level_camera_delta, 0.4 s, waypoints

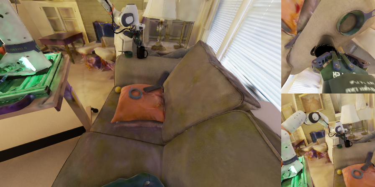R -16 363 1079, 17 98 11, -56 0 83, 9. Camera 685, 1 68 74, 100 -1 0

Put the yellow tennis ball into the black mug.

R499500500499500500533
